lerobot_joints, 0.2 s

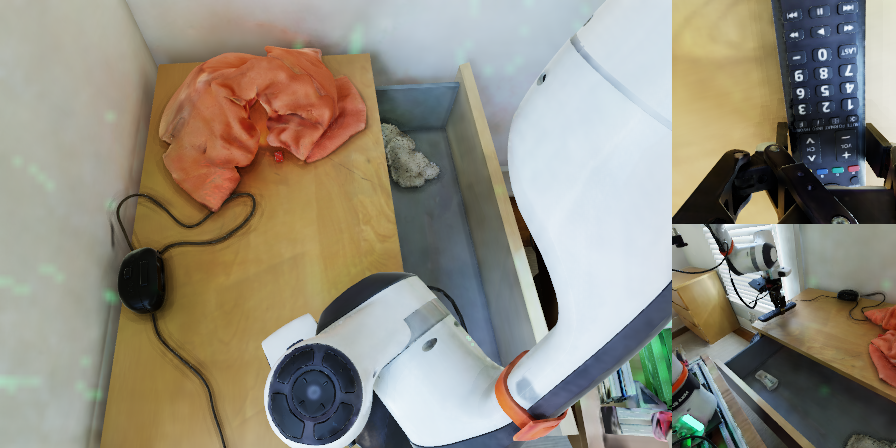R joints 8 27 17 -124 -20 146 50, 493 234 28, -3 -8 -100, 16 98 -8, 53. Camera 483 290 695, 4 -45 -89, -100 -8 0
{"j1.pos": 8.2, "j2.pos": 26.5, "j3.pos": 17.3, "j4.pos": -124.2, "j5.pos": -20.1, "j6.pos": 145.7, "j7.pos": 49.9, "grip.pos": 63}

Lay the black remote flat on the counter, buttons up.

{"j1.pos": 9.1, "j2.pos": 29.5, "j3.pos": 16.2, "j4.pos": -122.5, "j5.pos": -21.9, "j6.pos": 148.9, "j7.pos": 50.6, "grip.pos": 16}
